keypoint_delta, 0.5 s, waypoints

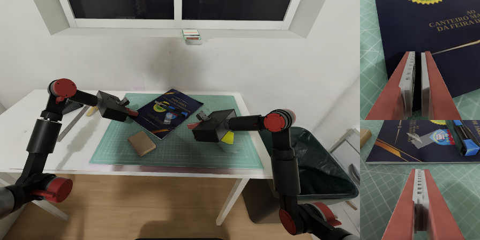R 45 425 435, -67 55 51, 63 6 77, 0. L -206 460 555, 63 66 41, 55 0 -84, 5. Base. Head 0 42. Camera 487, 0 67 74, 100 -1 0

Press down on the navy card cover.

R500500500500500500500500500 L555442468509506500431507557 E500500
